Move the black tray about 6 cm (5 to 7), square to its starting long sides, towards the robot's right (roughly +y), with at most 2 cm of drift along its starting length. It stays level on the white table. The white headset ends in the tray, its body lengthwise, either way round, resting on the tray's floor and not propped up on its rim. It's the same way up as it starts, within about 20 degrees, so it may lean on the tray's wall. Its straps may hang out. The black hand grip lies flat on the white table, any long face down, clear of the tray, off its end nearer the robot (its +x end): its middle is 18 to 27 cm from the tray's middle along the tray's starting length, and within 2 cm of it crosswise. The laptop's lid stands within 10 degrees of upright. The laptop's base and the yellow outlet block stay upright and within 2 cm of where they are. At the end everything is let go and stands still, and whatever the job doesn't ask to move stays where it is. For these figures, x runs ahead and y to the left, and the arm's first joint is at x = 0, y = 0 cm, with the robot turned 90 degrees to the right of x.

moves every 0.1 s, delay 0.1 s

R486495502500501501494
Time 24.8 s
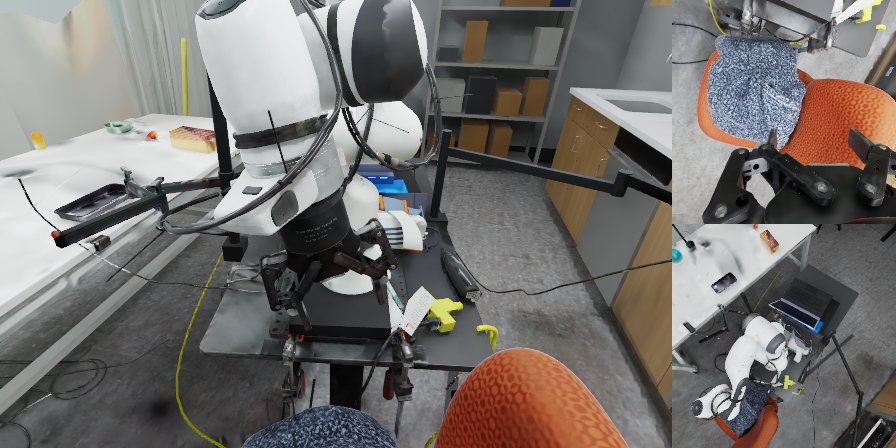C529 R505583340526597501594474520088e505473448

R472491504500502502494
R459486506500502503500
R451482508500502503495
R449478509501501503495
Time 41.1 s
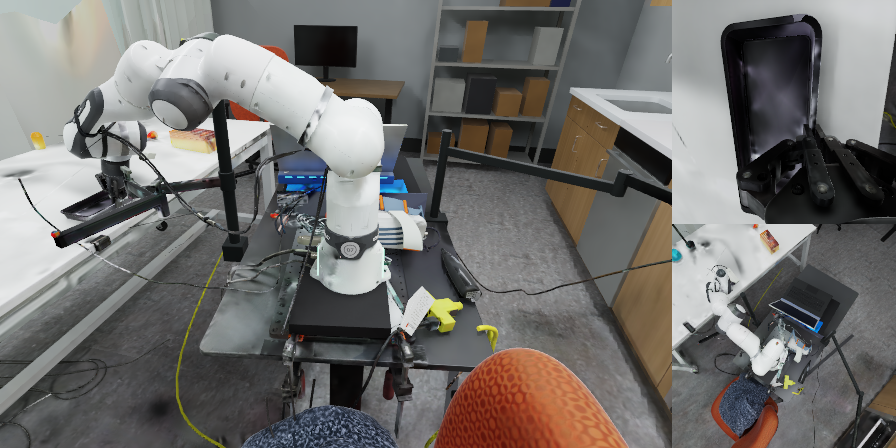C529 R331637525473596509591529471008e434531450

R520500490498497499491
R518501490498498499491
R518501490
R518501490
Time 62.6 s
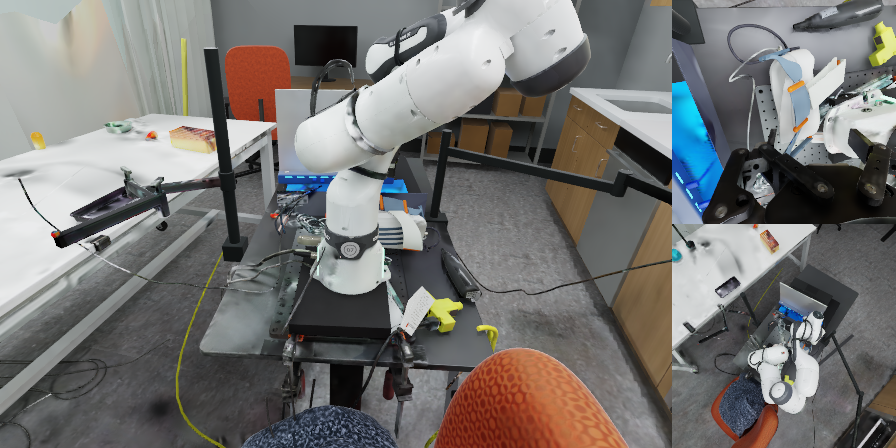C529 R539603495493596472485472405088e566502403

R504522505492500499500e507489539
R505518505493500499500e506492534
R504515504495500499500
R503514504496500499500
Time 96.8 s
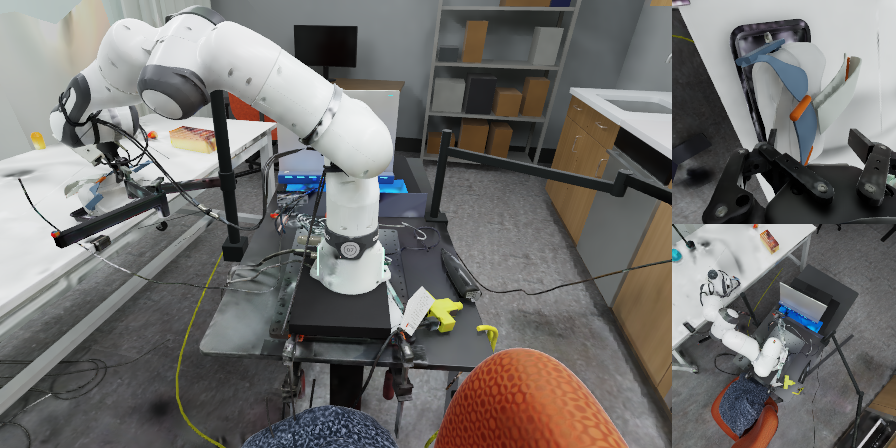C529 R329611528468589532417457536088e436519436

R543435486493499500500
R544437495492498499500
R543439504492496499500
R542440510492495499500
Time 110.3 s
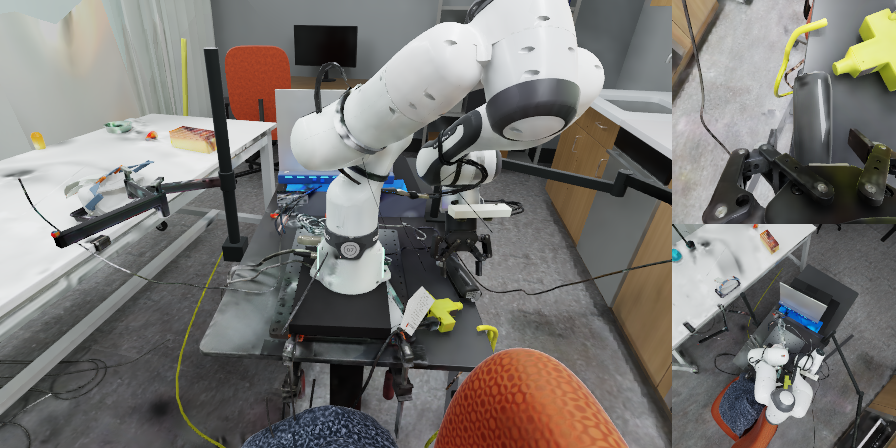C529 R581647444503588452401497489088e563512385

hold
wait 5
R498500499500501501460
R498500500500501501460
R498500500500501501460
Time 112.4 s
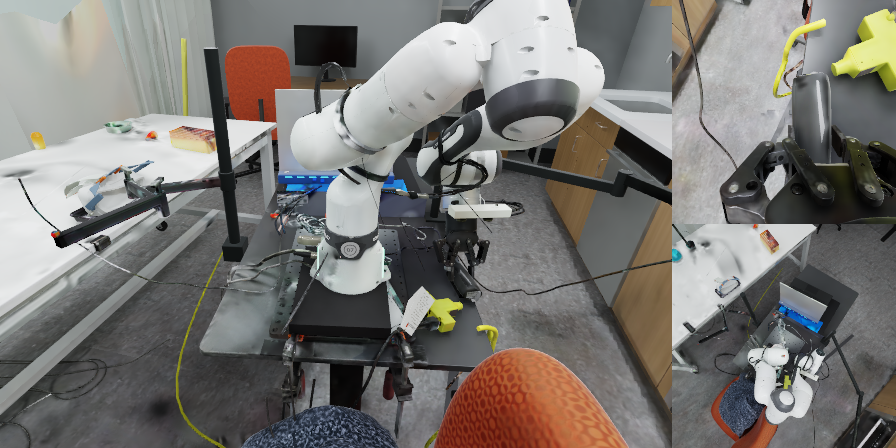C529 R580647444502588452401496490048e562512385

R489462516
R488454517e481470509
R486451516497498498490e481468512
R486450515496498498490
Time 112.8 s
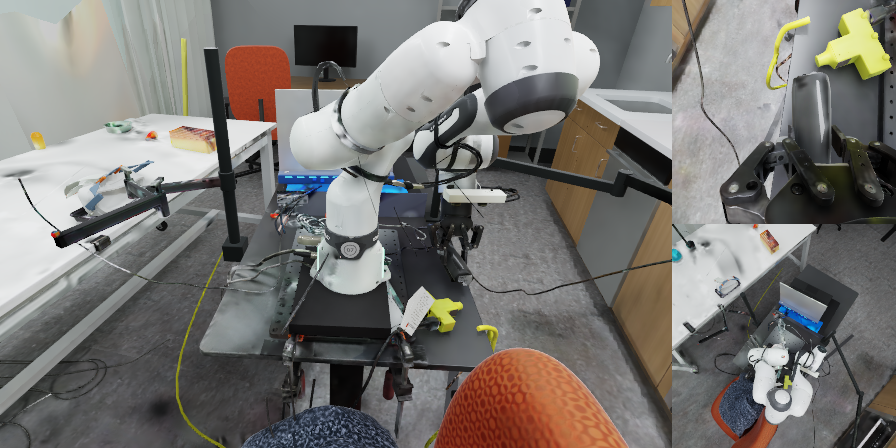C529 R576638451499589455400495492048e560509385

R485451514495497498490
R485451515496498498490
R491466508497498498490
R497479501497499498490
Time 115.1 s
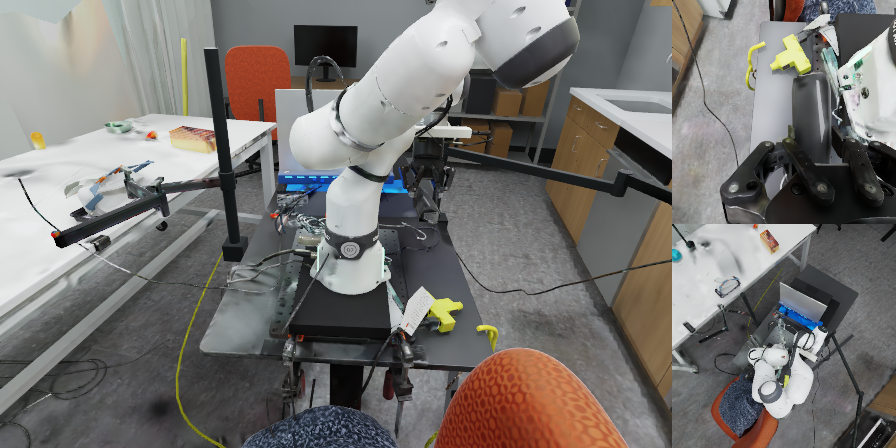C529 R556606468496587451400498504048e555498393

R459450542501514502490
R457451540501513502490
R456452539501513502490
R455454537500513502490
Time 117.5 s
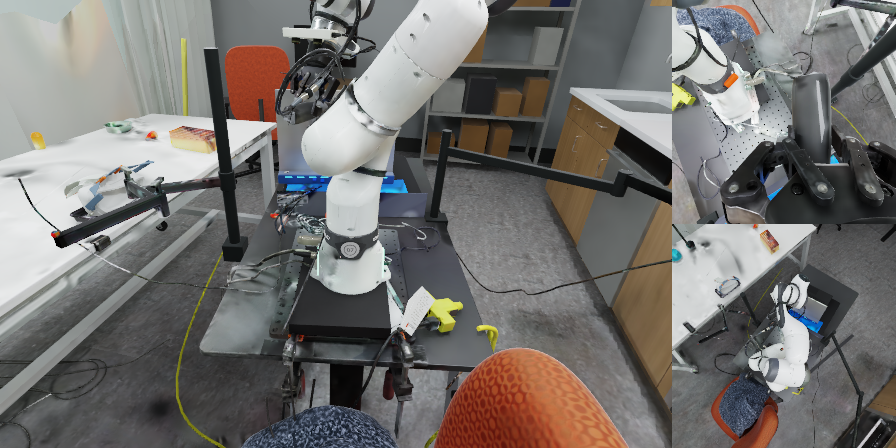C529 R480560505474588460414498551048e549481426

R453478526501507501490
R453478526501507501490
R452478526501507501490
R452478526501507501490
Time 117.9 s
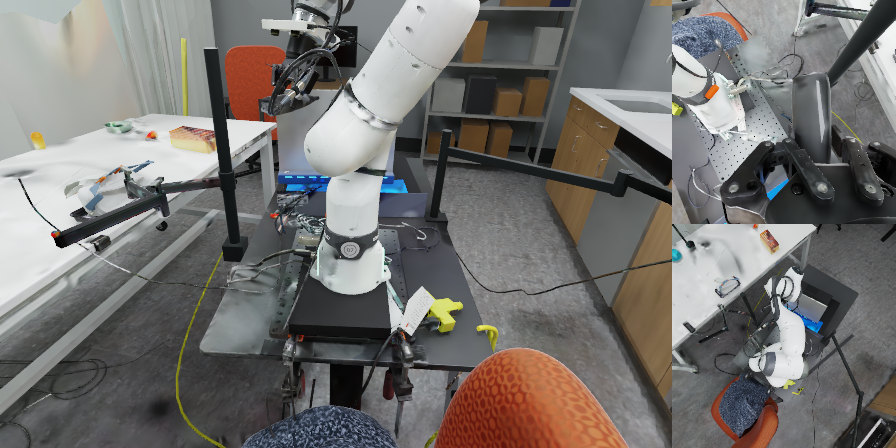C529 R467556508472588461417498556048e543478431

R452478526501507502490
R452478527501507502490
R452478527502507502490
R452477527502507501490
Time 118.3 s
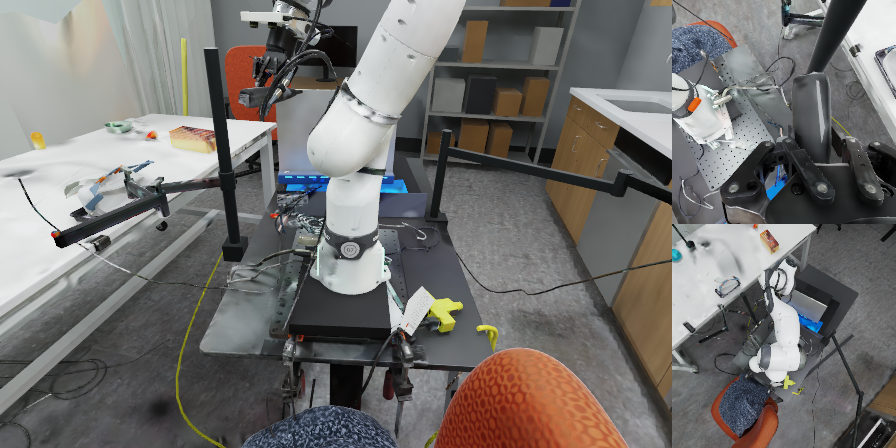C529 R453552512470587462420498560048e536475436

R451478526502507501490
R450478525502507501490
R452479524502507501490
R451481522501506501490
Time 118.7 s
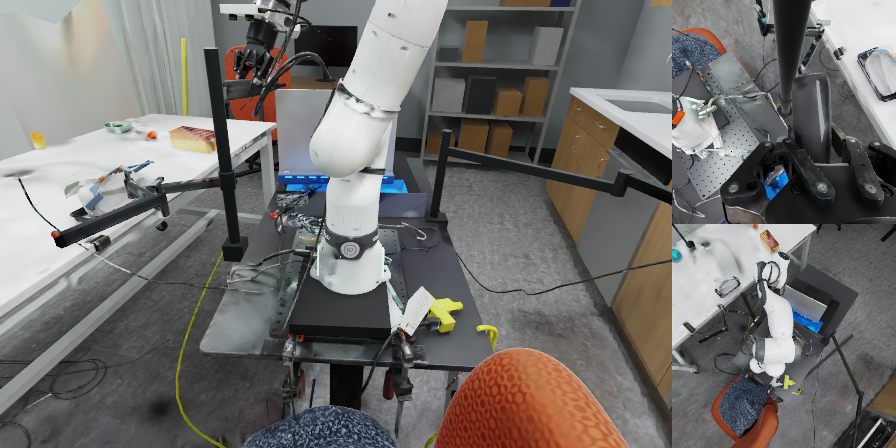C529 R440548516468588464423498564048e527473441

R450481520501506502490
R453483519502506502490
R452484517502506502490
R450485515502506502490
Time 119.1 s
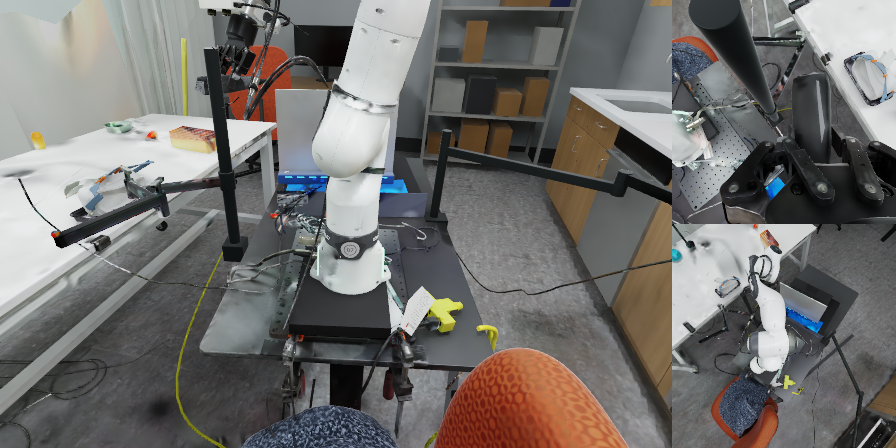C529 R426546517467588465426499567048e518472444

R454485514502506502490
R453487512502505502490
R451489510502505502490
R455489509502505502490
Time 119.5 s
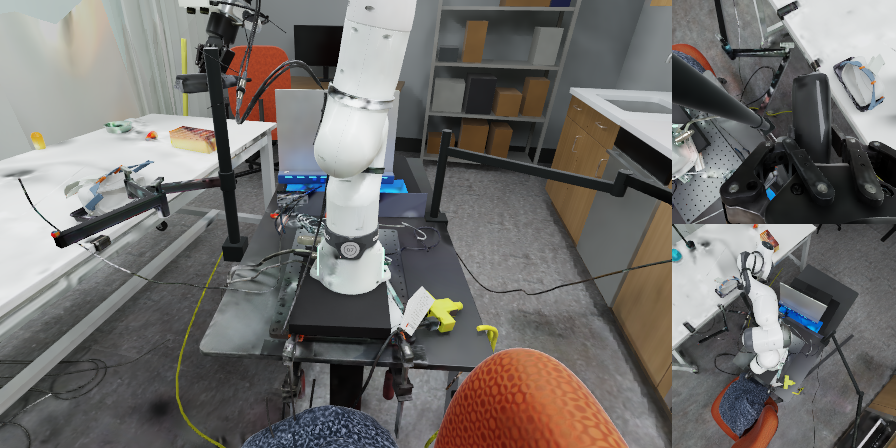C529 R413545517466588466428499569048e510472446

R453491506503505502490
R452492504503505502490
R455492503502504502490
R454494501502504502490
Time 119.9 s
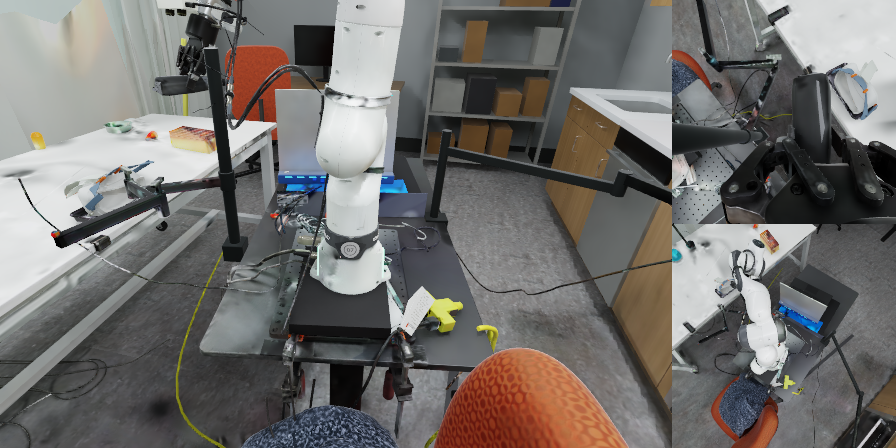C529 R401546515466588467430499571048e503473447

R453495500502504503490
R456496500502504503490
R455497496502503503490
R455498494502503503490
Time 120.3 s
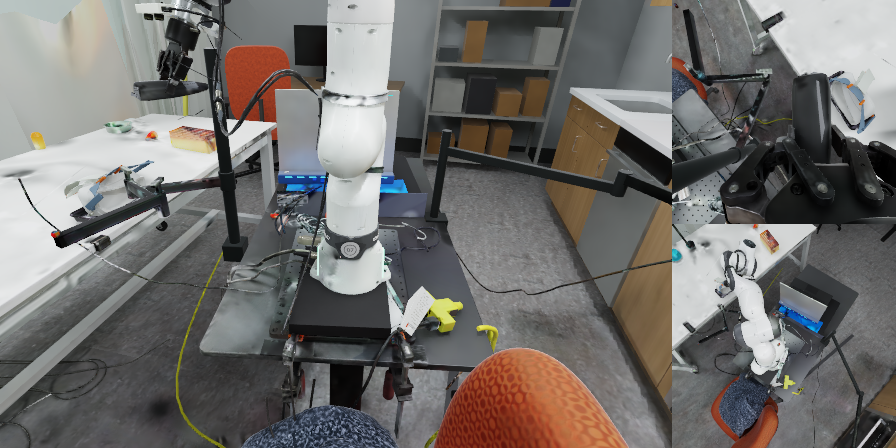C529 R389549511466588467430500572048e496474448

R455499493503503503490
R454500492503503503490
R454501490502503503490
R454501490502503503490
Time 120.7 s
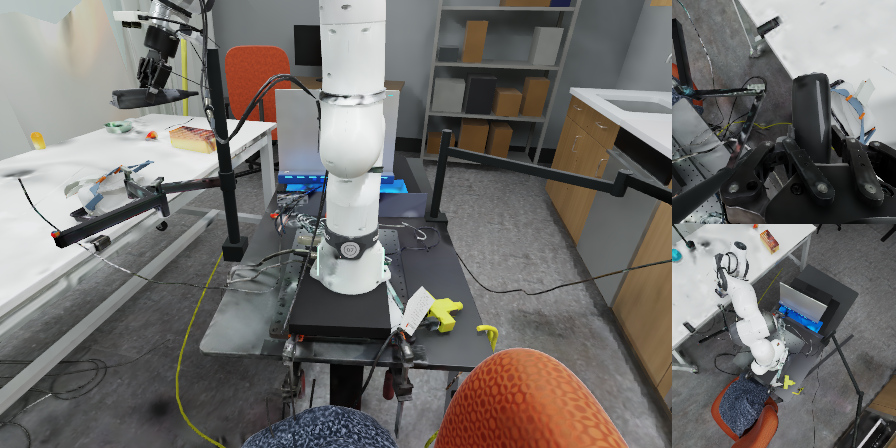C529 R378553504466588467431500572048e490475447

R454501490502503503490
R453501490502503503490
R453501490502502503490
R453501489502502503490
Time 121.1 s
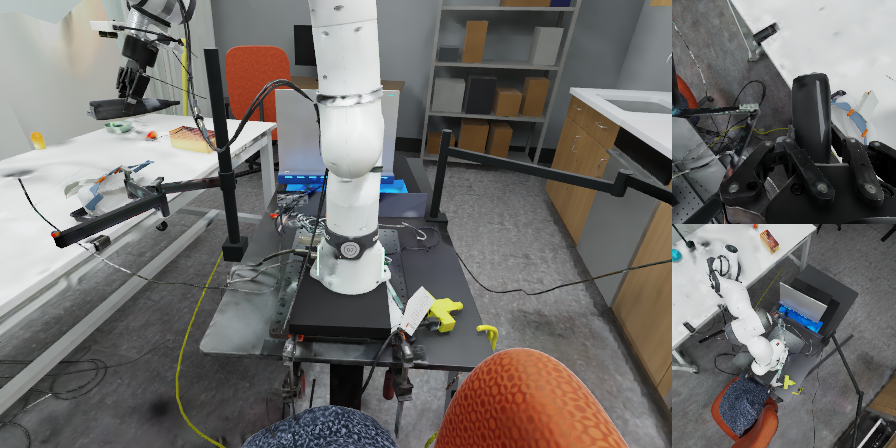C529 R366558497466588467431500572048e483477446

R452502489503502503490
R452501490503503503490e469513492
R451501489502503504490e468514491
R450501490502503504490
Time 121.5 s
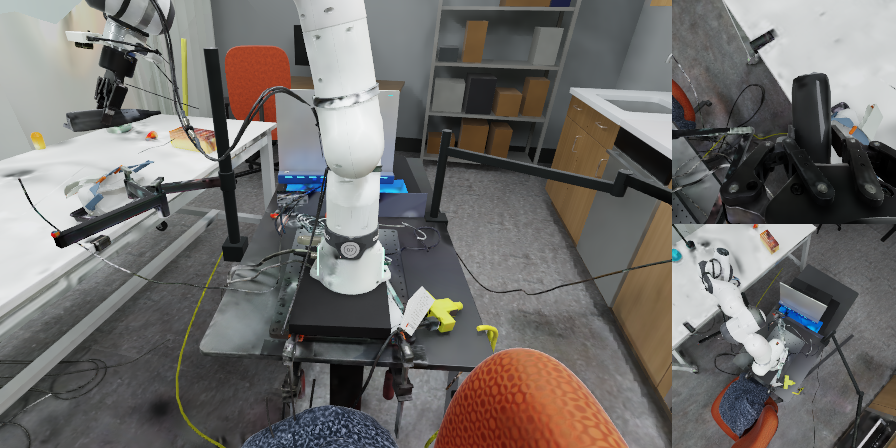C529 R355563489466588467431500572048e476480445

R451501491503502503490
R451501492503502503490
R450500491503502503490
R449500491503502504490
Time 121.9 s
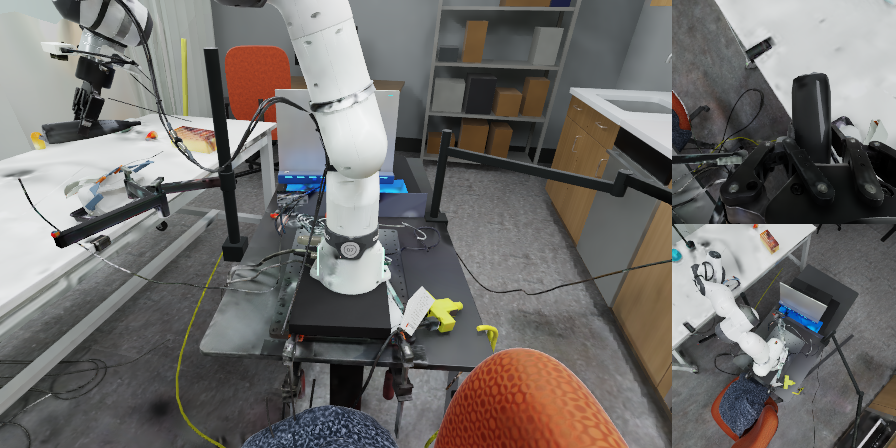C529 R344568482466588467431501572048e467484443

R448501490503502504490
R448503489503502504490
R450503490503503504490
R451506491503503504490
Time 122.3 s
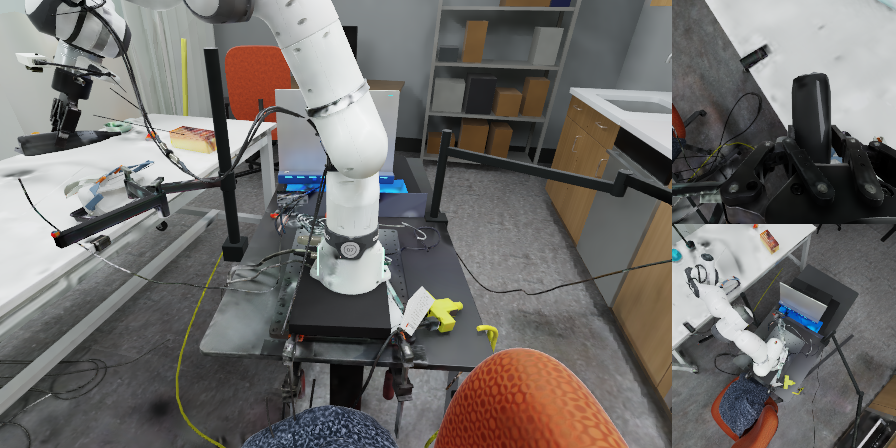C529 R333574476466588467431501572048e459490441

R452509491502502504490
R457507493502502504490
R458512495502502504490
R459515496503502504490
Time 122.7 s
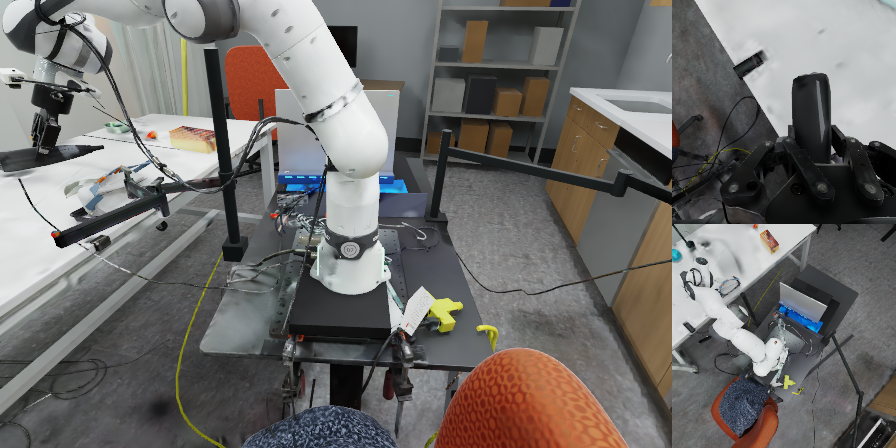C529 R324581470467588467431501573048e452497440

R463513498503502504490
R465517498502502504490
R466520499502502505490
R469519500502502505490
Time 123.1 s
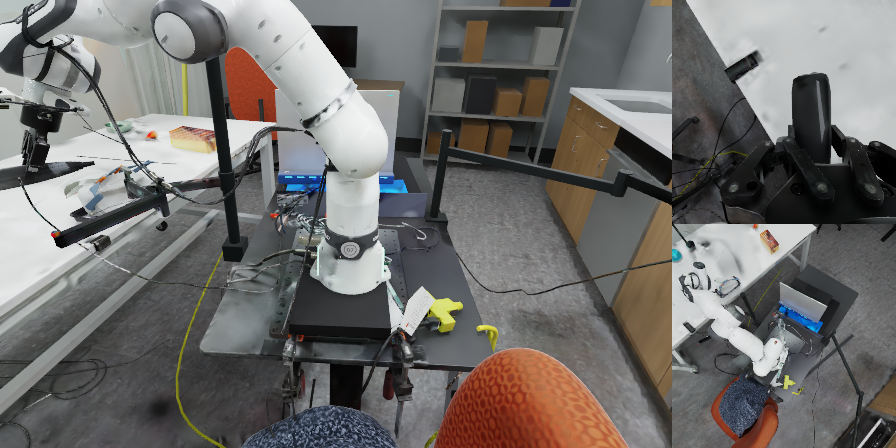C529 R317591466467589468432501573048e446504439

R471522502502501505490
R473525504502501505490
R474525505502501505490
R475527506502500505490
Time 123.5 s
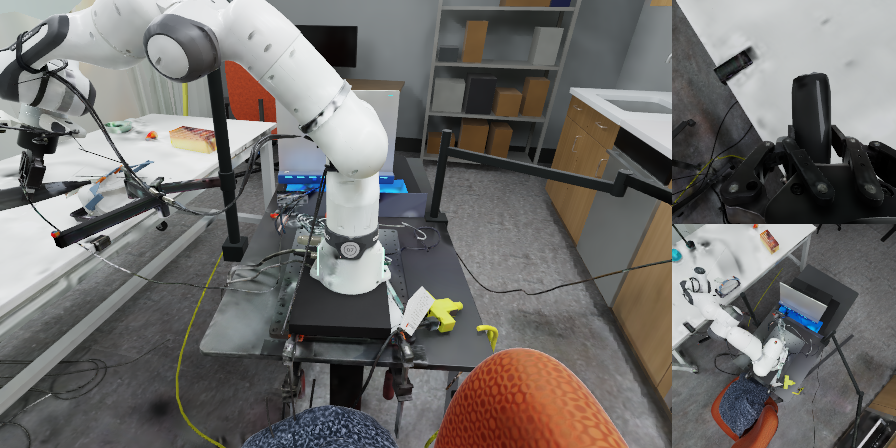C529 R313604463467589468433501574048e441511439

R476528506502499506490
R476528506502499506490
R476529506503499506490
R476528506503498506490
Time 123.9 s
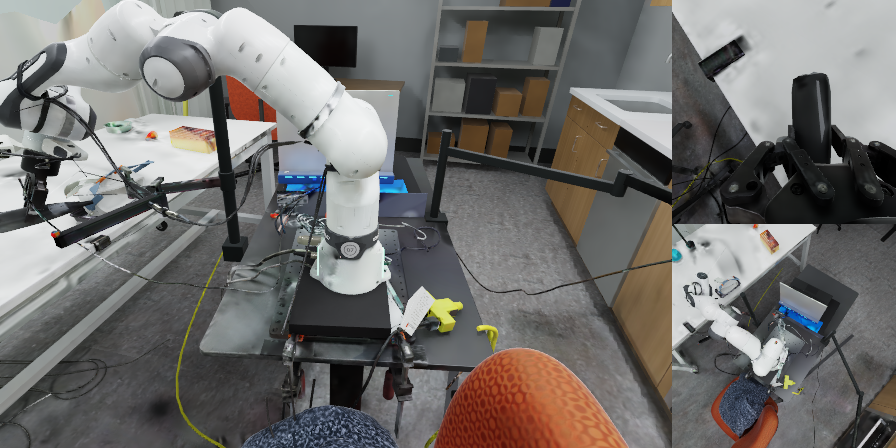C529 R311618462467589468434502575048e437519439

R476525506503498507490
R477513506502498507490
R479507508502498507490
R480502509502498507490
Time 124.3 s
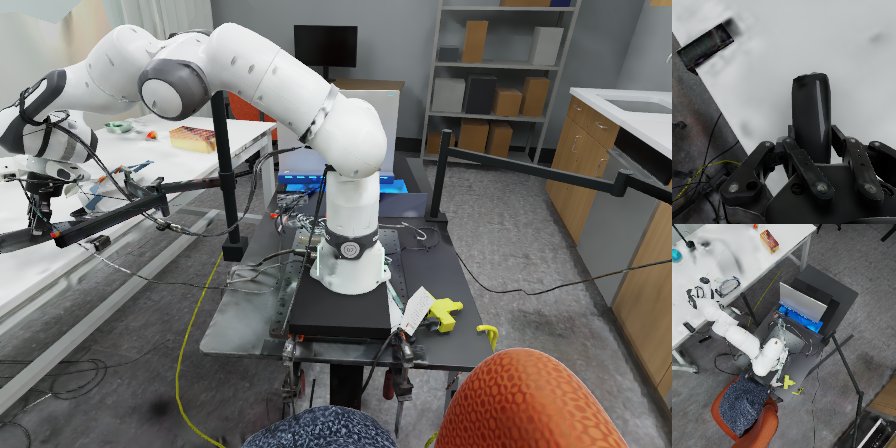C529 R310630461468589469434502575048e434527440

R481500509503498507490
R482499509503498507490
R483497508503498506490
R483495507502498506490
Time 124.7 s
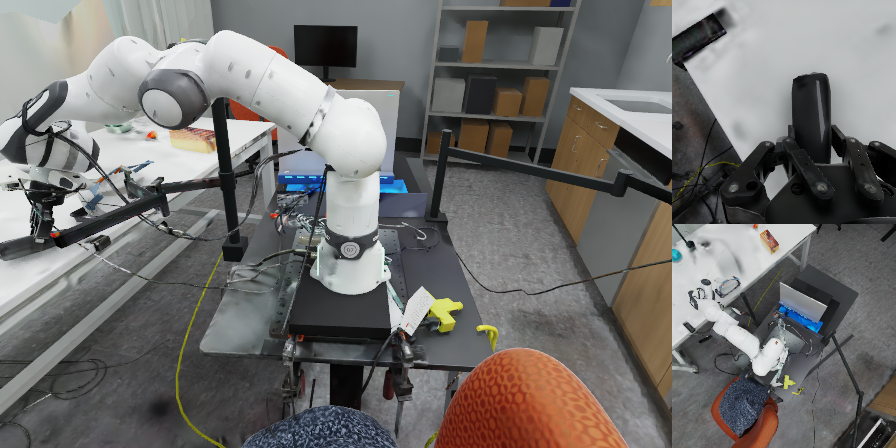C529 R309636461467589469434502575048e432530441

R483493508502498506490
R484495508502498506490
R485497508503498506490
R486499508503498506490
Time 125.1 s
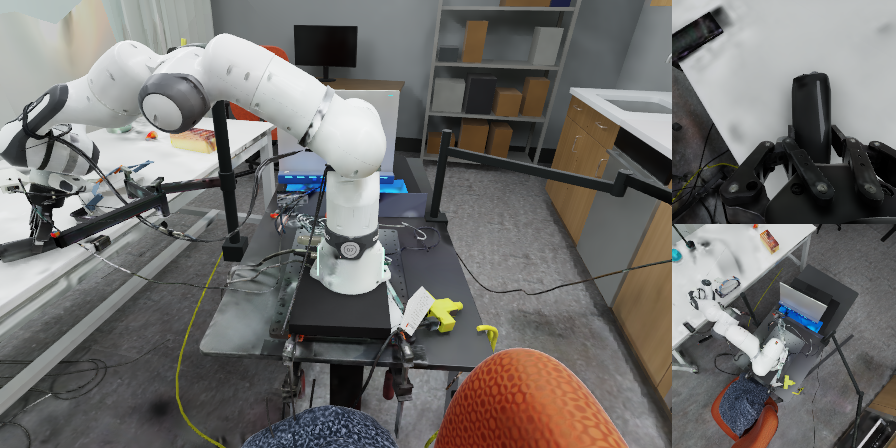C529 R308637461466589468434502575048e432532441

R487499508503498505490
R488499508503498505490
R489499508503498505490
R489499508503498505490
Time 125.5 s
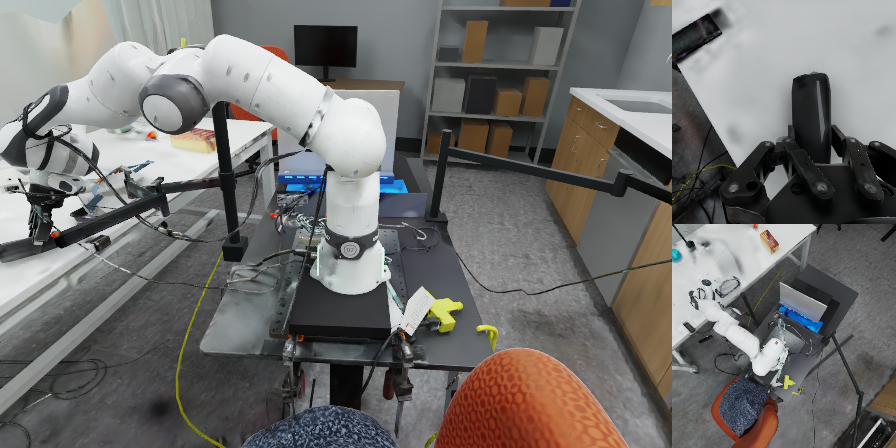C529 R307637461466588468434501575048e432533441

R490499508503498504490
R490499508503498504490
R491499507503498504490
R493499506502499503490
R496499504
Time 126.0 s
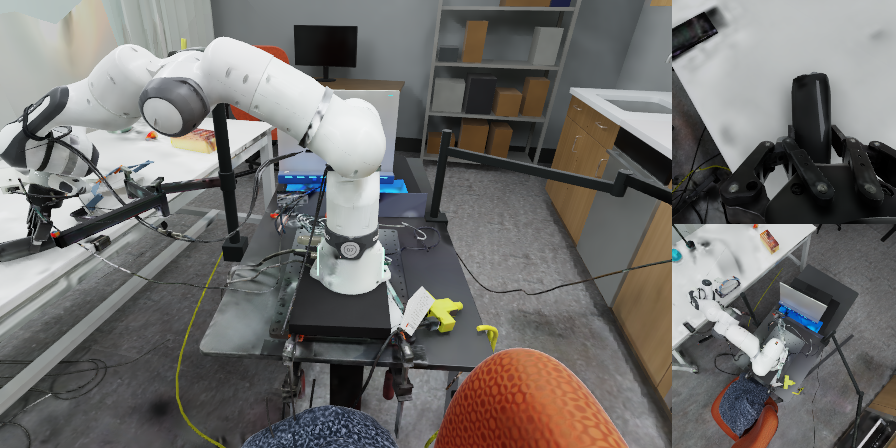C529 R305637462463588469433498574048e432534441

R498498502
hold
hold
hold
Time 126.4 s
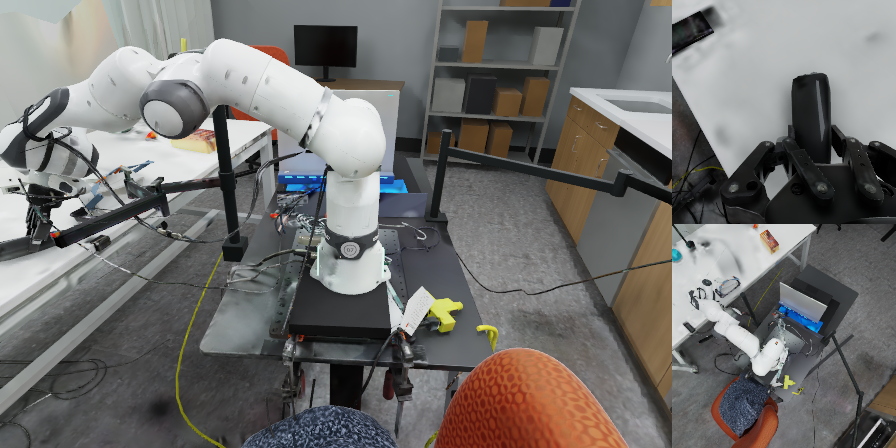C529 R304637463463588470433497574048e431535442

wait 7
R501499500500500500522
R501499500500500500522
R501499500500500500522
R501499500500500499516
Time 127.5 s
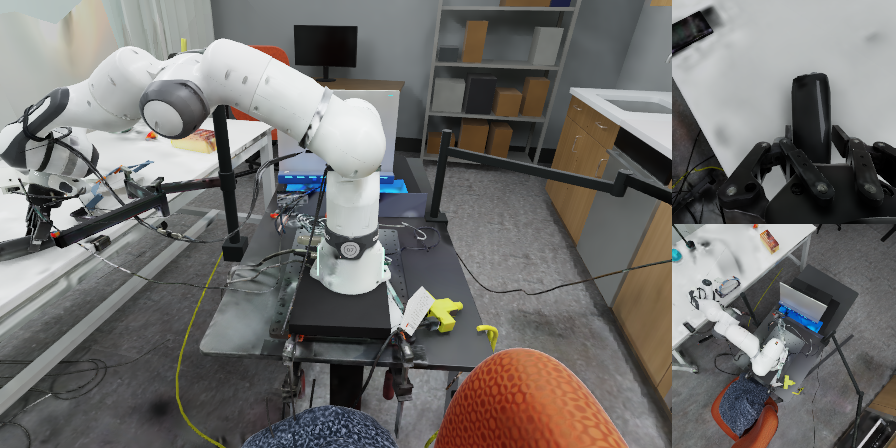C529 R304637463462588470433496574058e431535442

R501499499500500499507
R501499499
R501499498
R501499498
R501499498
R501499499
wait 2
R505483502500500499518
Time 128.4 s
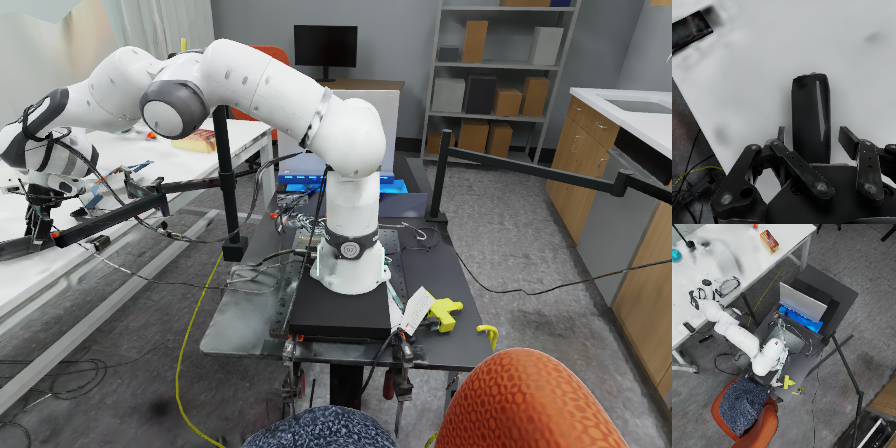C529 R304637463462588470432496574070e431534442

R508467504499500499518
R512451506499500499516
R516443507499501499506
R520440507
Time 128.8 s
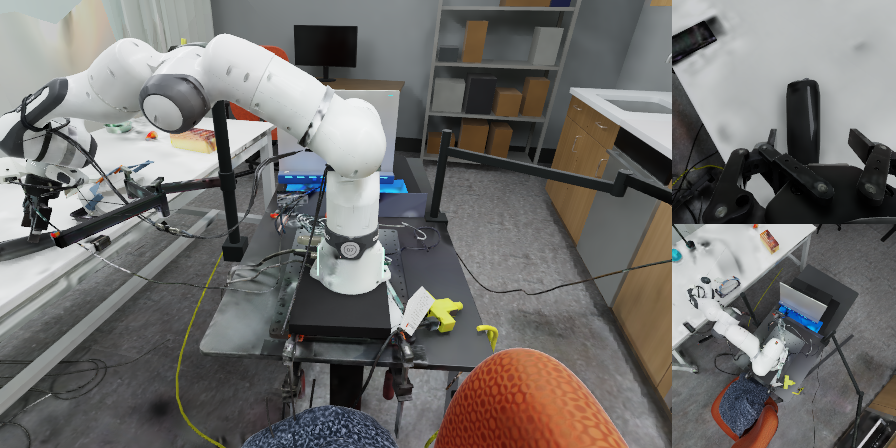C529 R304629465462588470432495573088e433531442

R523442505
R525445504
R525447503
R521464500
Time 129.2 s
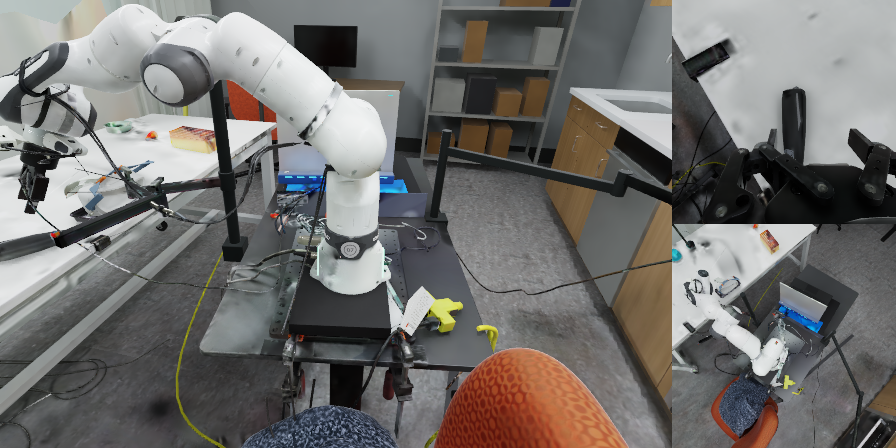C529 R307611468461587470432495574088e437519441

R517481498
R513496496
R510504496
R508505497
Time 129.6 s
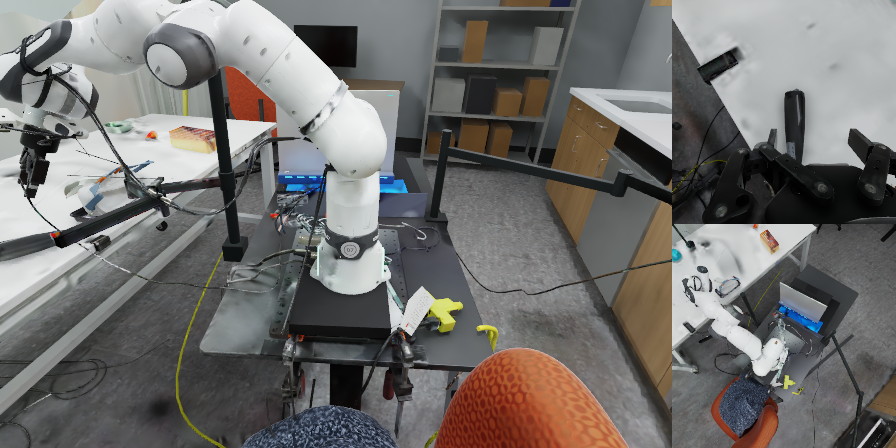C529 R309603469462587470433496574088e440513441

R507503498
R505500498
R503498499
R501497500
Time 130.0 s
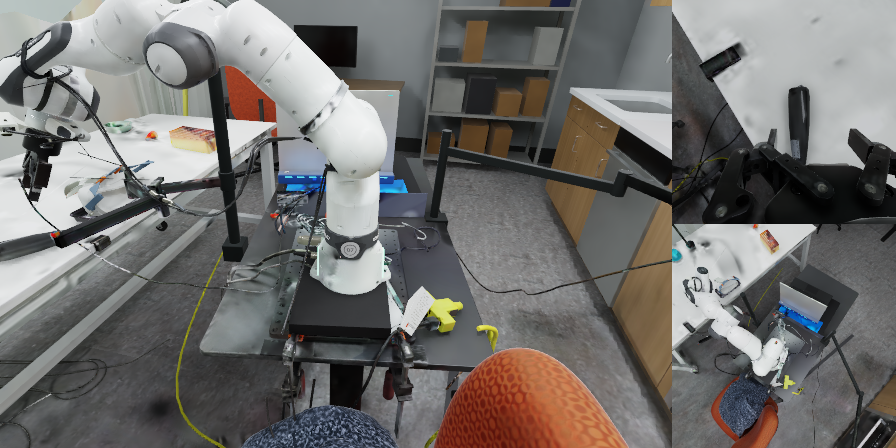C529 R311605468463588470432497574088e440513440

R500497500
hold
hold
R498502500
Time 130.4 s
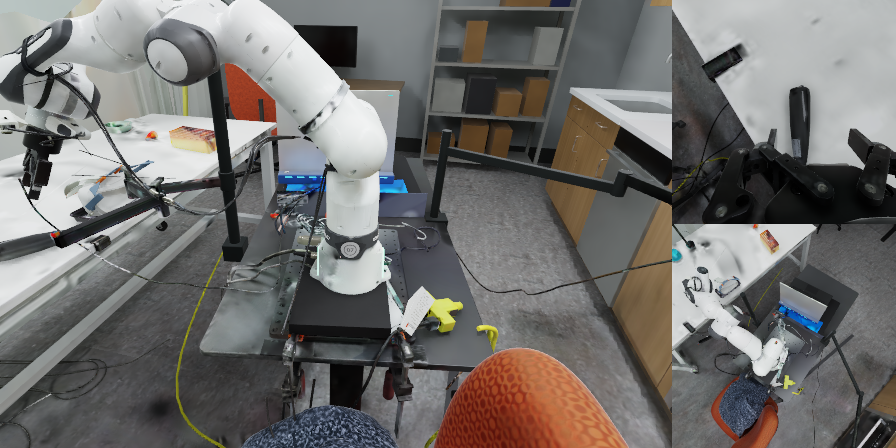C529 R312603468463588470433497574088e440511440

R498502500
R498502501
R498501500
R498501501
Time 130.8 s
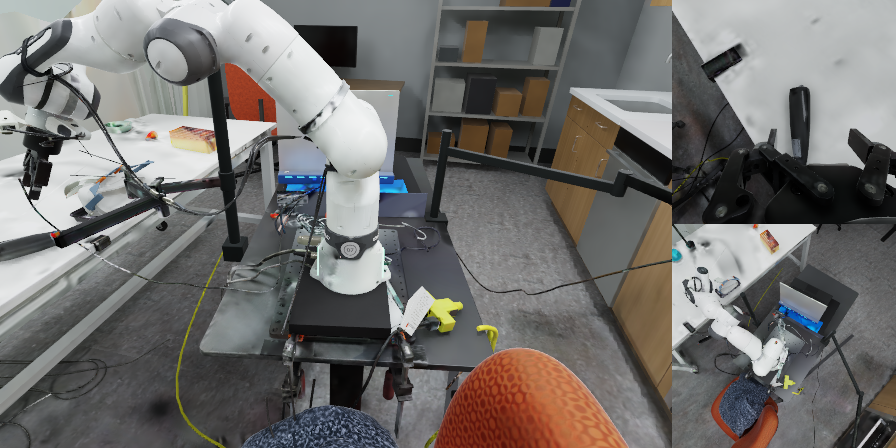C529 R312604468463588470433497574088e441511440

hold
hold
hold
hold
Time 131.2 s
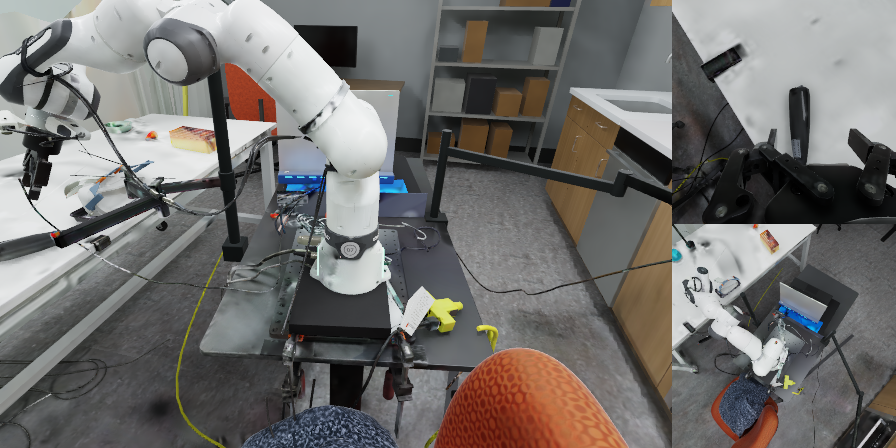C529 R312604468463588470433497574088e440511440

hold
hold
hold
hold
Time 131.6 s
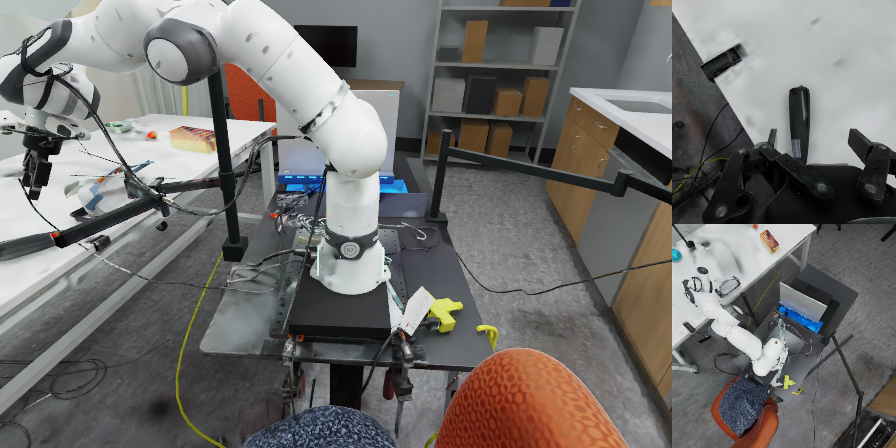C529 R312604468463588470433497574088e440511440

hold
hold
hold
hold
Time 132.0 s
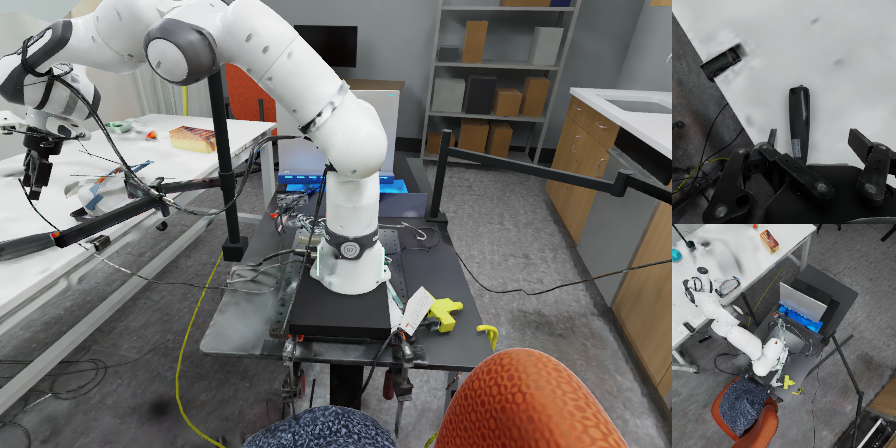C529 R312604468463588470433497574088e440511440

done
